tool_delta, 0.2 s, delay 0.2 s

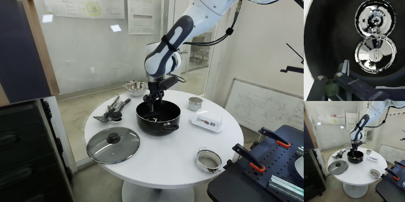R 30 419 737, 7 100 -3, -56 1 -83, 88. Camera 520, 1 45 89, 100 -2 0

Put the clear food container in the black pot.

R635436482498531499499
